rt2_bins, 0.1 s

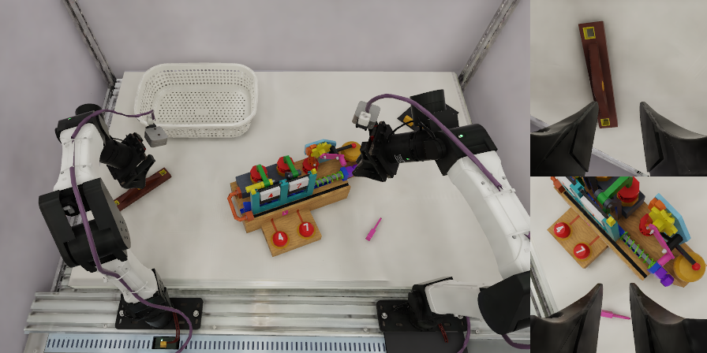R 263 -142 245, 28 73 -62, 93 -38 -3, 29. L 309 377 110, 26 -37 -89, -82 -57 0, 44. Camera -182 46 958, 50 1 -86, 1 -100 -1

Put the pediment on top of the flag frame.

0 124 124 134 140 124 110 172 129 136 120 127 128 135 130
